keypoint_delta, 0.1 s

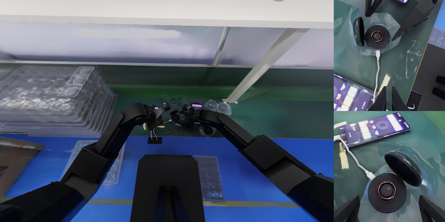R 86 527 256, -73 61 31, 39 0 92, 71. L -21 460 201, 51 84 18, 36 -2 -93, 6. Base. Camera 569, 1 87 49, 100 -1 0

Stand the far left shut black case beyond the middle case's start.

R508477492500505518523505516 L505483496492506490490505499 B500500500
